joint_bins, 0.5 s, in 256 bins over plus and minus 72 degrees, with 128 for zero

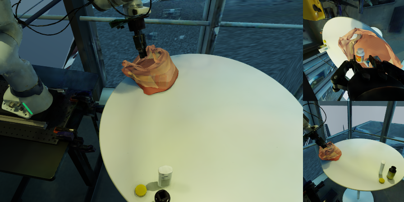R joints 17 15 27 -125 -49 115 70, 462 249 128, 31 -51 -80, 1 84 -54, 55. Camera 655 -604 862, -11 63 -77, 98 18 0

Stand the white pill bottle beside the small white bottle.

128 128 128 128 128 128 128 159
